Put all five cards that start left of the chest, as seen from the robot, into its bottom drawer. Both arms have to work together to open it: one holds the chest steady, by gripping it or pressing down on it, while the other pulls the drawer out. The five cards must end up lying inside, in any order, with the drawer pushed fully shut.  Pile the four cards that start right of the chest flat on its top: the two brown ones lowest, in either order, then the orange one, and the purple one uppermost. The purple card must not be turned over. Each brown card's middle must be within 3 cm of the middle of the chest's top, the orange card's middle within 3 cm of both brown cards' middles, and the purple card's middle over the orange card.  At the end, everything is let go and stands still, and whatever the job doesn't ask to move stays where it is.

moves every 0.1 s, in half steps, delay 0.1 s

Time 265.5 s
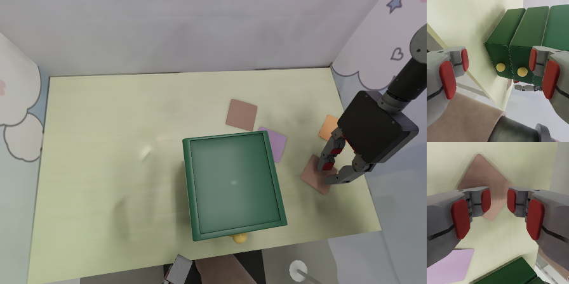C573 R606645267501589455501455411038e621552256 L496633211541544580520410539106e447592188

hold
hold
hold
R500500500500500500505
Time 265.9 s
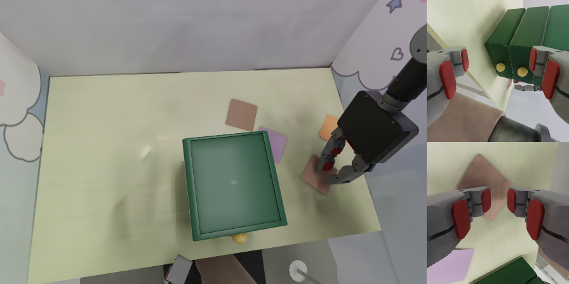C573 R606645267501589455501455411033e621552256 L496633211541544580520410539106e447592188

R500500500500500500509
hold
hold
hold
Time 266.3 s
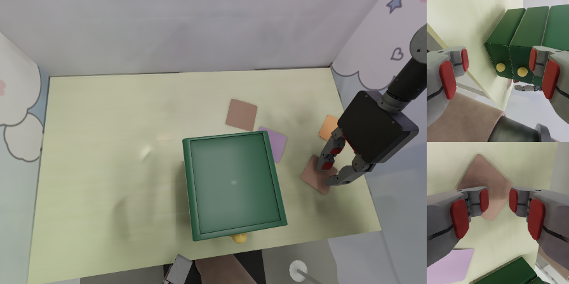C573 R606645267501589455501455411040e621552256 L496633211541544580520410539106e447592188

hold
hold
R500500500500500500507
R500500500500500500506
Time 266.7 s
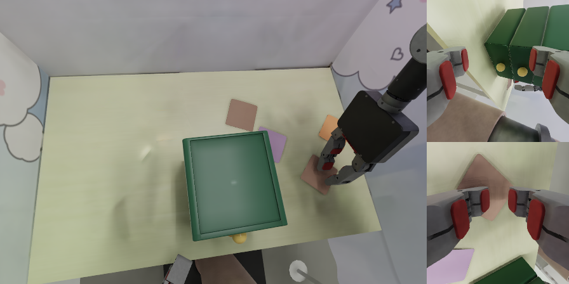C573 R606645267501589455501455411040e621552256 L496633211541544580520410539106e447592188

hold
hold
hold
R500500500500500500505
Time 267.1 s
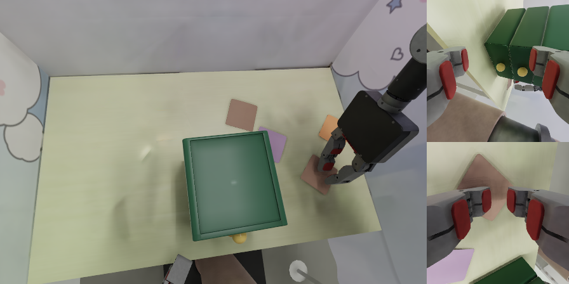C573 R606645267501589455501455411034e621552256 L496633211541544580520410539106e447592188

R500500500500500500506
hold
R500502500
R500502502
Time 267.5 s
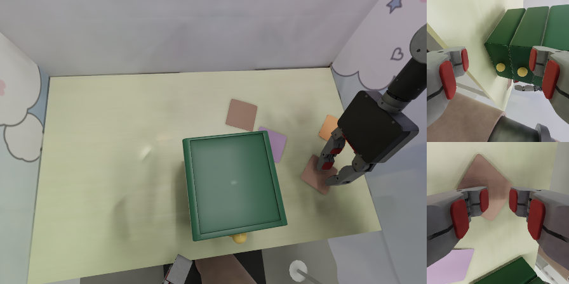C573 R606645267501589455501455411040e621552256 L496633211541544580520410539106e447592188

R500504502
R502504504
R502504504500498502507
R500504502500498502506
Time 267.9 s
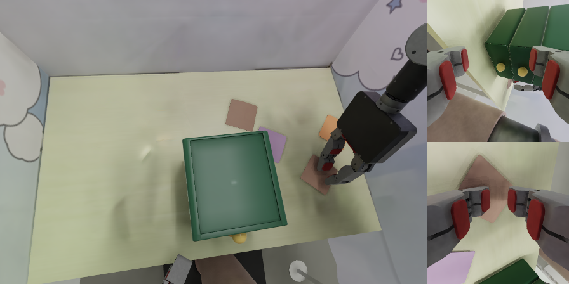C573 R607646267501589454501454411039e621551256 L496633211541544580520410539106e447592188

R500504502
hold
R500502500
R500504500500500500506
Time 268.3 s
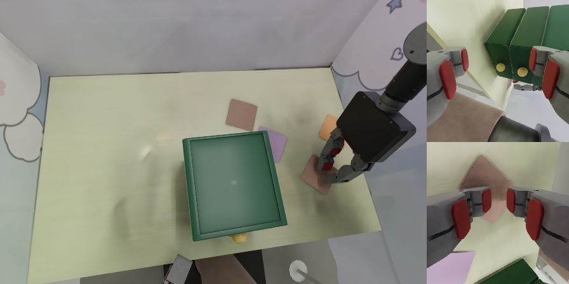C573 R607647268501589454502454411033e621550257 L496633211541544580520410539106e447592188

R500506500500500500507
R500506502
R500506502
R502504500
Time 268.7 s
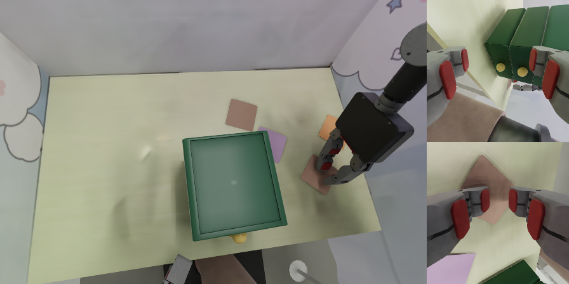C573 R607648268501589454501454411037e620550257 L496633211541544580520410539106e447592188

R500504500500500500505e502508498
R500504500500500500507
R502506500
R500506500
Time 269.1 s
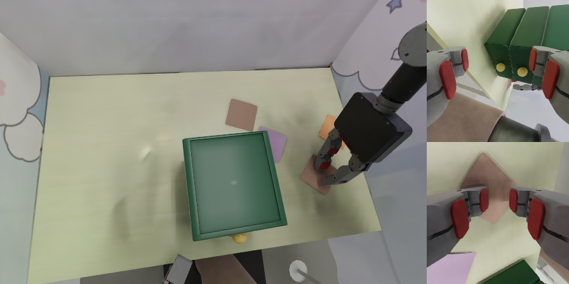C573 R607648268501589454502454411041e620549257 L496633211541544580520410539106e447592188

R500504500
R500504500e498508498
R500506502500500500507
R500504500500500500507e498508498
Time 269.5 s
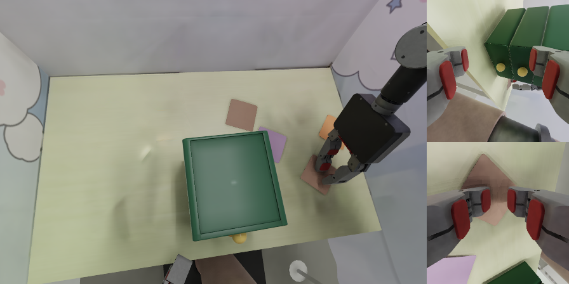C573 R607650268501589454501454411038e620549257 L496633211541544580520410539106e447592188

hold
hold
hold
hold
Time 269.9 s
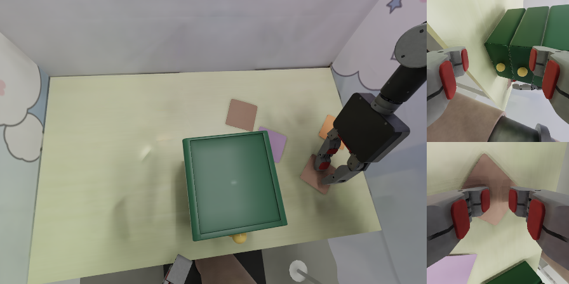C573 R607650268501589455502455411036e620548257 L496633211541544580520410539106e447592188

R500500500500500500505
R500500500500500500507
R500500500500500500505
hold
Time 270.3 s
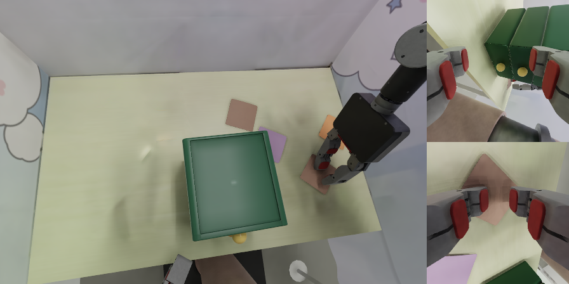C573 R607649268501589455502455411042e620548257 L496633211541544580520410539106e447592188

hold
hold
R500500500500500500505
R500500500500500500508
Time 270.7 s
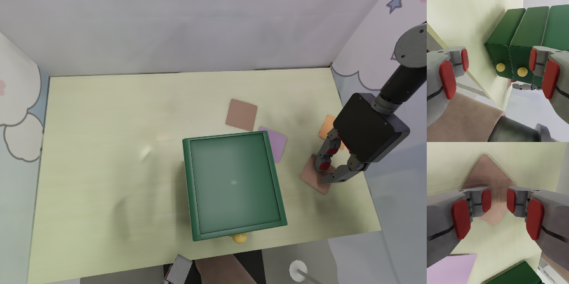C573 R607649268501589455502455411037e620548257 L496633211541544580520410539106e447592188

hold
hold
hold
hold
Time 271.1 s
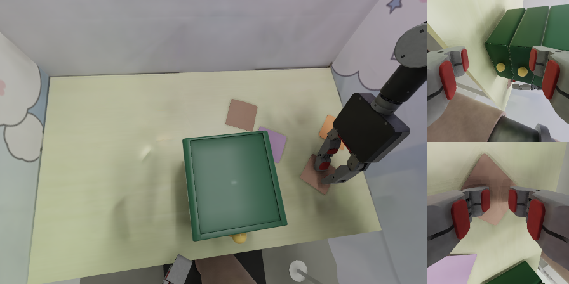C573 R607649268501589455502455411036e620548257 L496633211541544580520410539106e447592188

R500500500500500500505
R500500500500500500507
hold
hold
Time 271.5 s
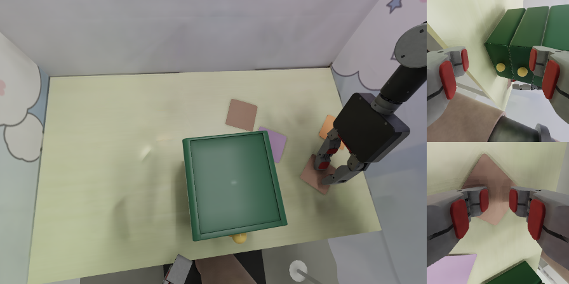C573 R607649268501589455502455411041e620548257 L496633211541544580520410539106e447592188

hold
hold
R500500500500500500506
R500500500500500500507
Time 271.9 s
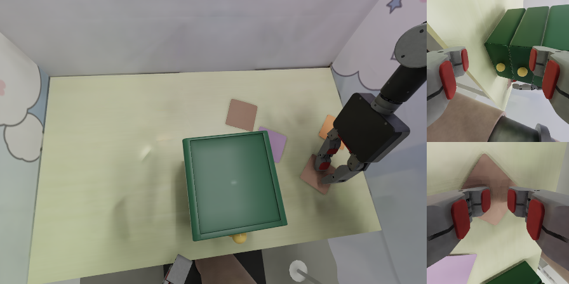C573 R607649268501589455502455411038e620548257 L496633211541544580520410539106e447592188

hold
hold
hold
hold
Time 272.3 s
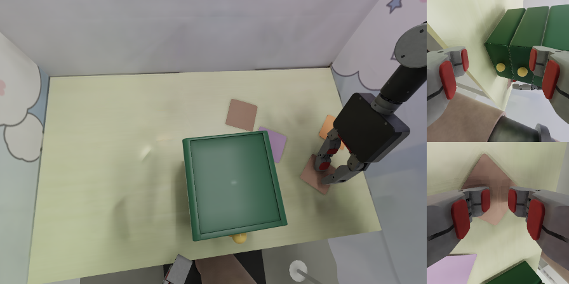C573 R607649268501589455502455411035e620548257 L496633211541544580520410539106e447592188

R500500500500500500505
R500500500500500500506
R500500500500500500506
hold
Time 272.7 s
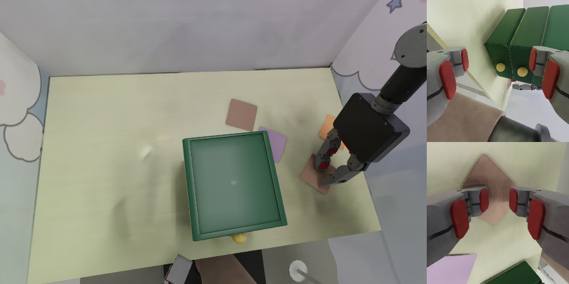C573 R607649268501589455502455411041e620548257 L496633211541544580520410539106e447592188

hold
hold
R500500500500500500505
R500500500500500500508
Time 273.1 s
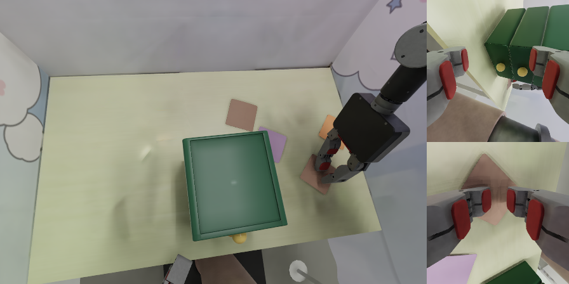C573 R607649268501589455502455411037e620548257 L496633211541544580520410539106e447592188

hold
hold
hold
hold
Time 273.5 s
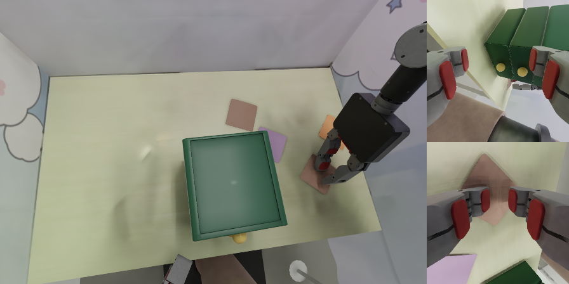C573 R607649268501589455502455411035e620548257 L496633211541544580520410539106e447592188

R500500500500500500506
R500500500500500500506
hold
hold
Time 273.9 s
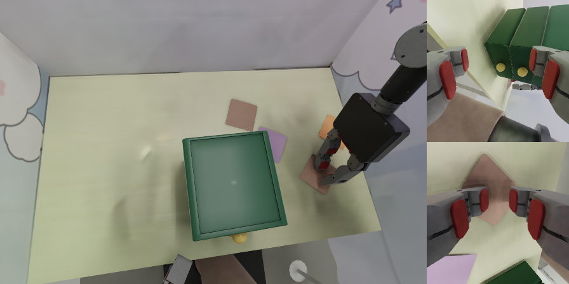C573 R607649268501589455502455411041e620548257 L496633211541544580520410539106e447592188

hold
hold
R500500500500500500506
R500500500500500500506
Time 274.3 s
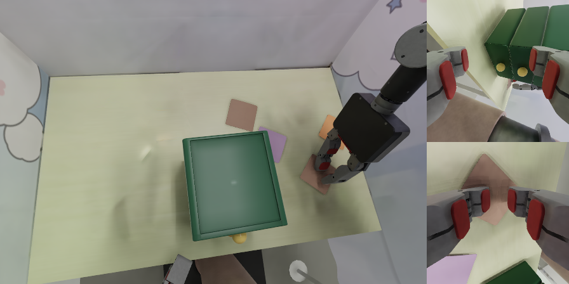C573 R607649268501589455502455411038e620548257 L496633211541544580520410539106e447592188

hold
hold
hold
hold
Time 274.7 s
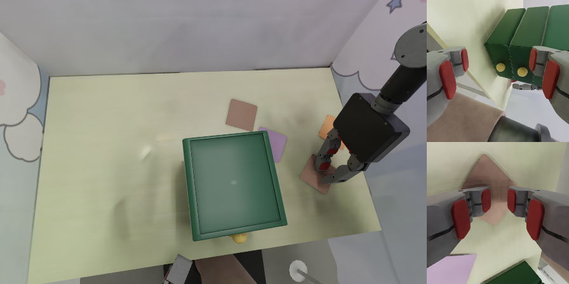C573 R607649268501589455502455411034e620548257 L496633211541544580520410539106e447592188

R500500500500500500507
R500500500500500500507
hold
R500504500
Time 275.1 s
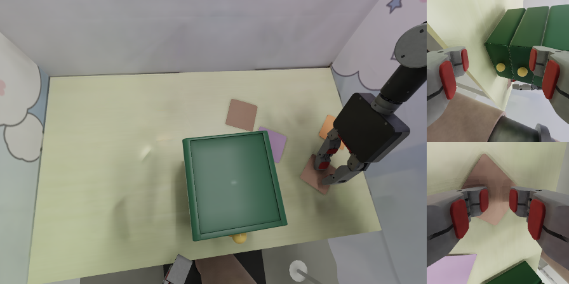C573 R607649268501589455502455411041e620548257 L496633211541544580520410539106e447592188

R500508500500504498500
R491504491498508498500
R480500482496510500500
R469500474494514501500
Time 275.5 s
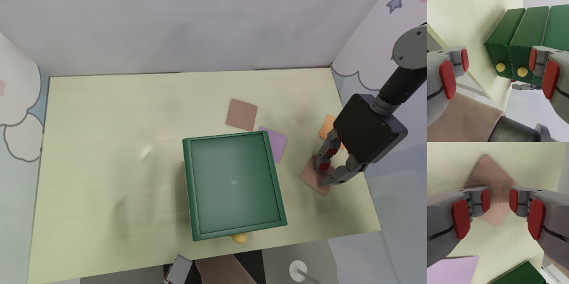C573 R606650267501589454498454411039e620549257 L496633211541544580520410539106e447592188

R463500468492518501500e501530488
R460500463492520501500
R460500461492522501500
R462502464492520503500
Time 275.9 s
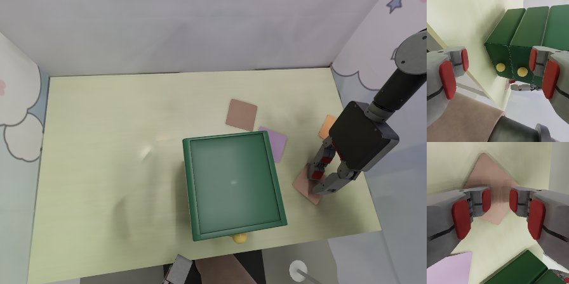C573 R598650260493586449485449415039e620555254 L496633211541544580520410539106e447592188

R464500464494518503500
R473500473496514502500
R480502480496510502500
R489502489498506502500
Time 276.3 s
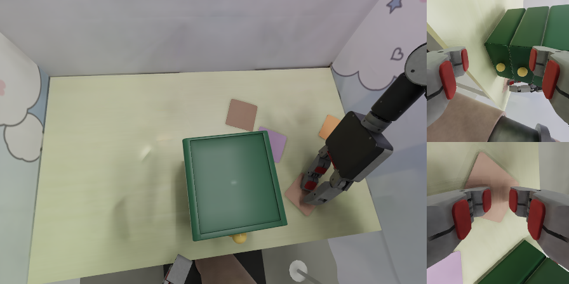C573 R591650253485583447475445420038e621564250 L496633211541544580520410539106e447592188

hold
hold
hold
hold
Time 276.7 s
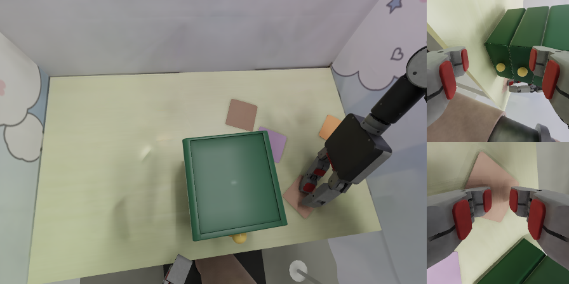C573 R590650252483583447475444421038e621565249 L496633211541544580520410539106e447592188

R502498500
R502496500498498500500
R495498491498502500500
R488498485496510502500
R479500474494516503500
R473498469494518503500
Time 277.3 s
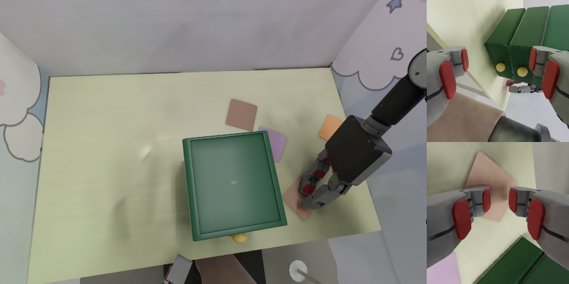C573 R588649250480582445471442424039e620567247 L496633211541544580520410539106e447592188

R466500462491520505500
R462500462491524505500
R458498461491524505500
R456498461493522505500
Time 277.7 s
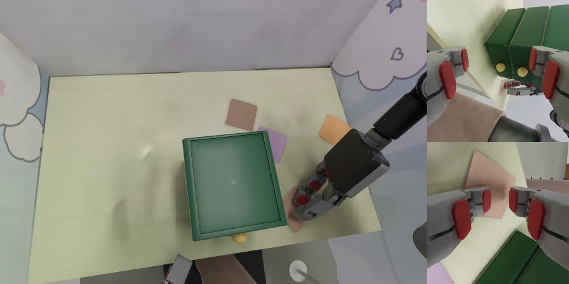C573 R581649242469577445461437433039e619575239 L496633211541544580520410539106e447592188

R456500461493524505500
R456498461493524505500
R456498461491524507500
R454498461491524507500e492532443
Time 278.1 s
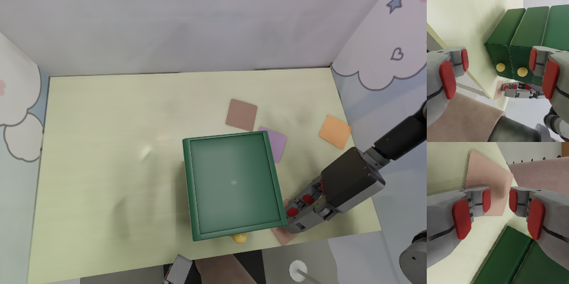C573 R571649233456573448453432445039e615583228 L496633211541544580520410539106e447592188

R460498463493522507500e496530443
R467500468495518508500
R474500477498514504500
R480500482498510502500
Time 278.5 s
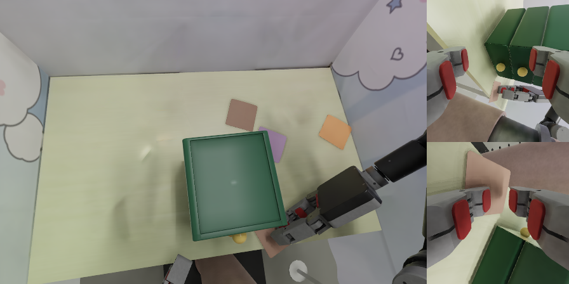C573 R563648226445568452448427455039e613588218 L496633211541544580520410539106e447592188

R489500491498506502500e510510483
R498500496e517508494
hold
hold
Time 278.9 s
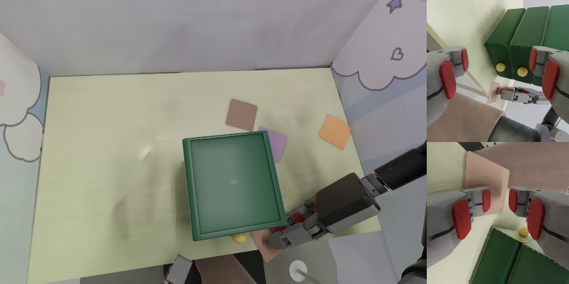C573 R561648224442567454447426459039e613590214 L496633211541544580520410539106e447592188

hold
R501502494
R501506488
R502504486
R502500486e520510486
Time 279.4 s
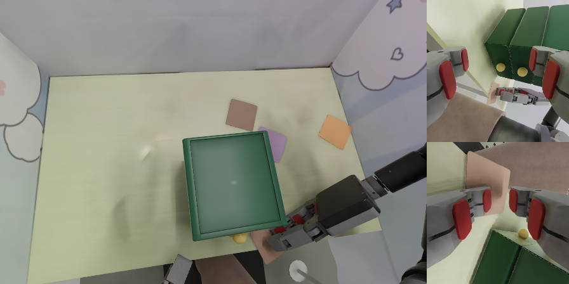C573 R561649223442567454447426459038e613590213 L496633211541544580520410539106e447592188

R499496492e523510492
R502496496
R500484500
R500474500
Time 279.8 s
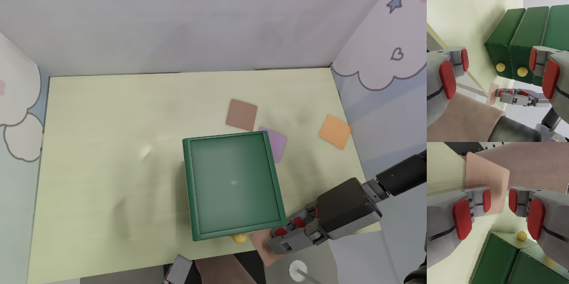C573 R562648221442567454447426459039e615592210 L496633211541544580520410539106e447592188

R492482497498514502500e507508477
R481490494496530504500e508516445
R460494482500526518500
R436492475506520533500
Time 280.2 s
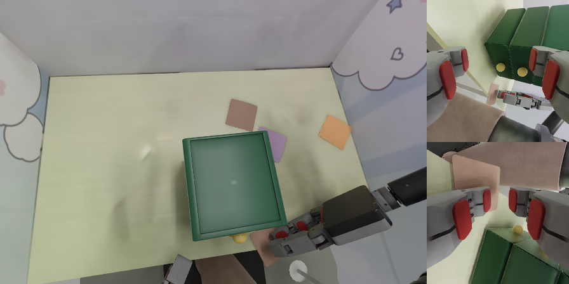C573 R558644220434564461445423466039e616593203 L496633211541544580520410539106e447592188

R433494469508522539500
R431492470510528541500e510494370
R445492470508536535500e508476354
R459492467506544533500
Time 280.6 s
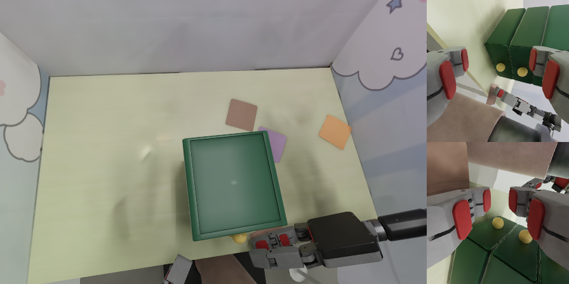C573 R543642216412544481463412468039e615592179 L496633211541544580520410539106e447592188

R477490469501550530500
R495492471493554527500
R513494471487556525500e515430397
R525492473483556522500e523434414
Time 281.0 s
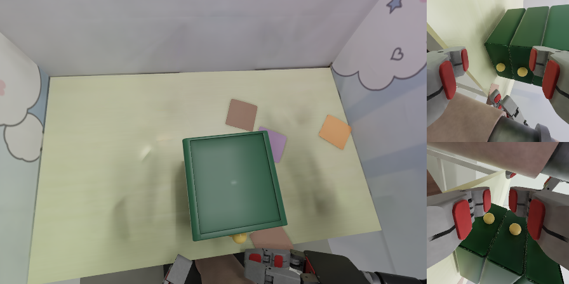C573 R539639211404522518474406479039e613580153 L496633211541544580520410539106e447592188

R536500462476556519500
R544504465470556521500
R550514463466552518500
R555526458462548514500
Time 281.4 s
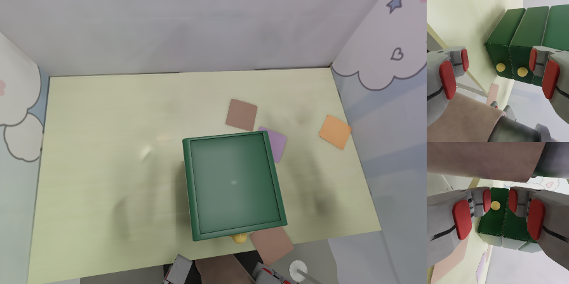C573 R546639204416515553486401505039e615568140 L496633211541544580520410539106e447592188

R550536463467538506500
R545544471474528499500
R535546490491518489500
R527546511508508479500
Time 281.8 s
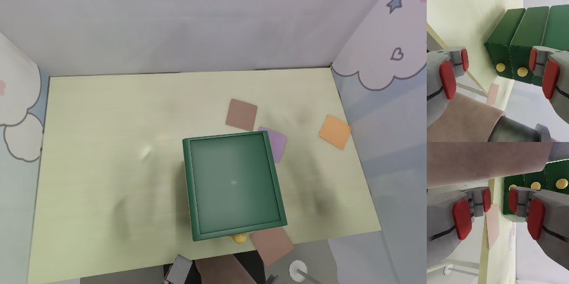C573 R557647197432526569493404529039e614564138 L496633211541544580520410539106e447592188

R514532516512504483500
R506516517513500487500
R503506510507498495500
hold
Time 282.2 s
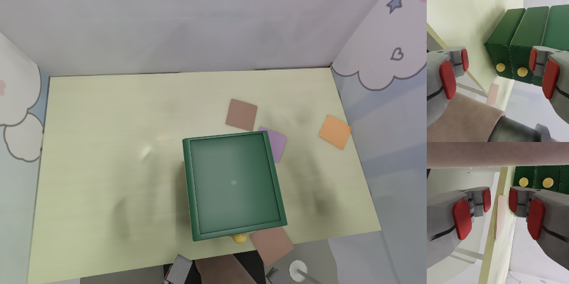C573 R559653200437528573483404521039e615568140 L496633211541544580520410539106e447592188

hold
hold
hold
R497502510502500500500
R494502521504502502500
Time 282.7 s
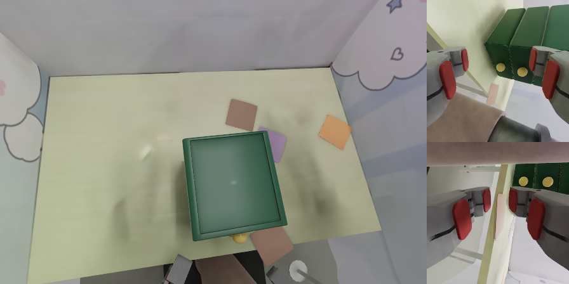C573 R559653200437527573483404521039e616569141 L496633211541544580520410539106e447592188

R492500533508502505500
R491502541510500505500
R492502535508500505500
R493500525504500504500
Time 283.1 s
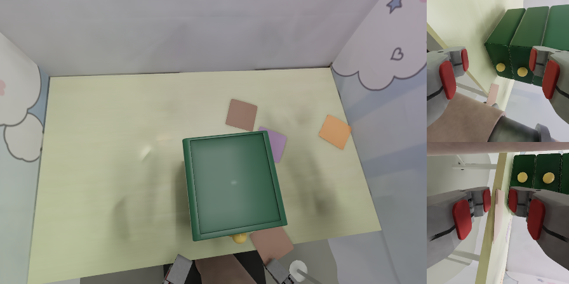C573 R558654207437522574486402517039e618573144 L496633211541544580520410539106e447592188

R496498516502500502485
R500498504502500500485e511500495
R500498500500500500487e513498493
R500498500500500500489
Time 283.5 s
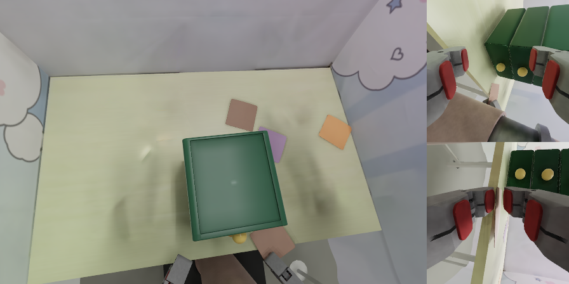C573 R558653211437519575487402514016e619576146 L496633211541544580520410539106e447592188

R500496498500500500505
hold
R500490502
R500484502500500500505
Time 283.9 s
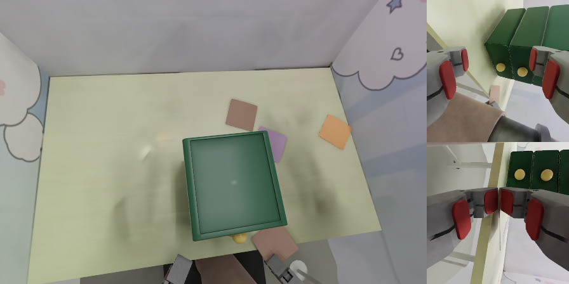C573 R558652210437519575487402514008e619574144 L496633211541544580520410539106e447592188

R503476506500504500500
R503470508498508498500e481460470
R501474506498508498500e485462472
R500480504498508500500
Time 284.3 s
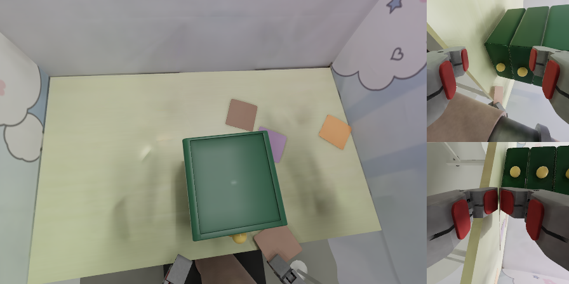C573 R558648211439521577486402516008e615568140 L496633211541544580520410539106e447592188

R500490504
hold
hold
hold
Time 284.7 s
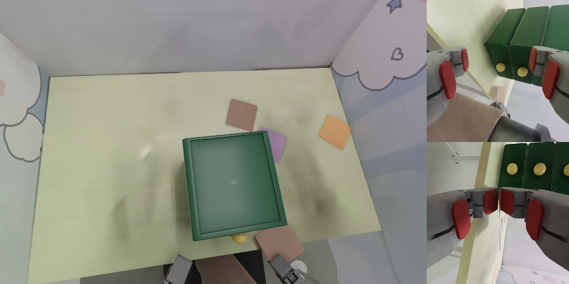C573 R558646212441521578486402517008e613565138 L496633211541544580520410539106e447592188

R500494502509496491500
R500492502518490482500
R502490498525484471500
R503486494533480459500
R501486492537476454500
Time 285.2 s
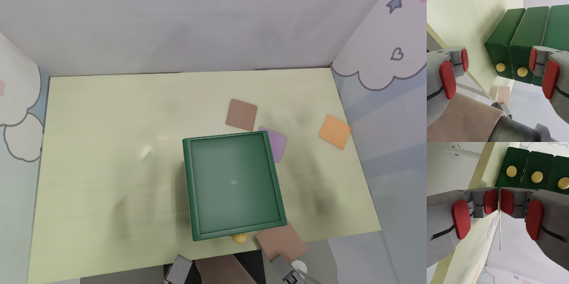C573 R558644212438520576469405499008e613565138 L496633211541544580520410539106e447592188

R499486488537472454500
R495486491537472454500
R490486495539472454500
R486484500543470458500e507492493
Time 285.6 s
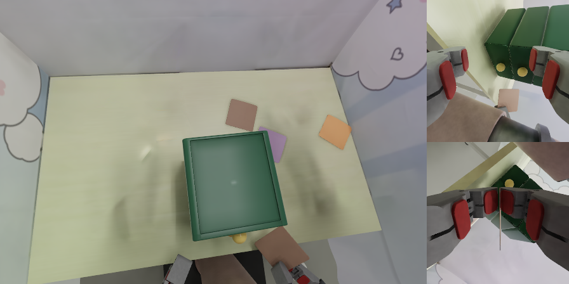C573 R557641210430522568442427463008e612562136 L496633211541544580520410539106e447592188

R481484504547470461500e511498493
R475478507548468465500
R475478511548468467500
R466468516549464473500
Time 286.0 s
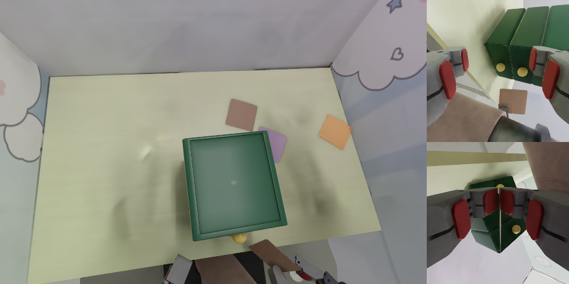C573 R553638210422522558438465430008e613562136 L496633211541544580520410539106e447592188

R458460520547460479500
R453454521529458493500
R451446521510458505500e552556526
R460448518495466511500e557556532
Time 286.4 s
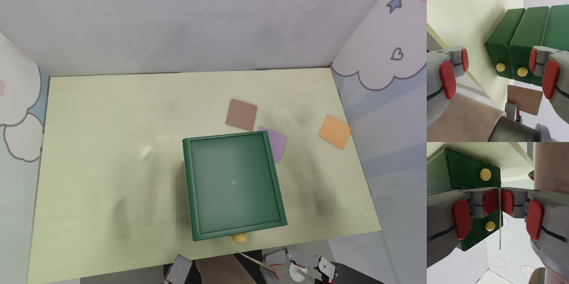C573 R544629214409517537461491408008e617569140 L496633211541544580520410539106e447592188

R467456508482472516500
R469458507476476518500
R471458507472476517500
R473456505466478516500
